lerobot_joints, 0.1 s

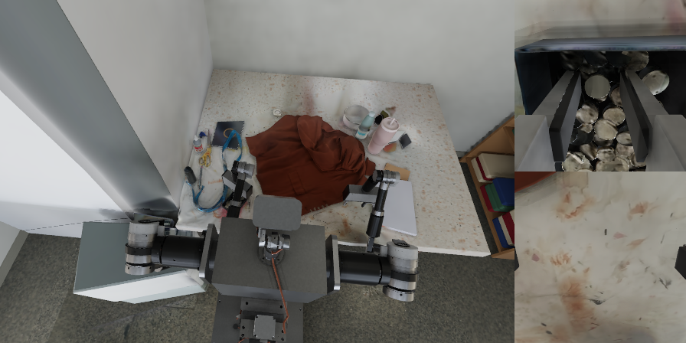R joints 120 -74 -84 -106 16 137 -2, 391 -417 72, 1 -1 -100, 0 -100 1, 82. L joints 62 115 97 86 -159 117 22, 413 165 18, 1 1 -100, -51 -86 -1, 21. Camera -184 34 1302, 50 3 -86, 9 -100 2
{"right_j1.pos": 120.2, "right_j2.pos": -73.8, "right_j3.pos": -84.4, "right_j4.pos": -106.2, "right_j5.pos": 15.8, "right_j6.pos": 136.8, "right_j7.pos": -1.7, "right_grip.pos": 100, "left_j1.pos": 62.1, "left_j2.pos": 115.4, "left_j3.pos": 97.2, "left_j4.pos": 86.4, "left_j5.pos": -158.7, "left_j6.pos": 117.3, "left_j7.pos": 22.0, "left_grip.pos": 25}

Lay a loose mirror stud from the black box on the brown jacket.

{"right_j1.pos": 120.2, "right_j2.pos": -73.8, "right_j3.pos": -84.4, "right_j4.pos": -106.2, "right_j5.pos": 15.8, "right_j6.pos": 136.8, "right_j7.pos": -1.7, "right_grip.pos": 100, "left_j1.pos": 62.1, "left_j2.pos": 115.4, "left_j3.pos": 97.3, "left_j4.pos": 86.5, "left_j5.pos": -158.8, "left_j6.pos": 117.4, "left_j7.pos": 21.9, "left_grip.pos": 10}
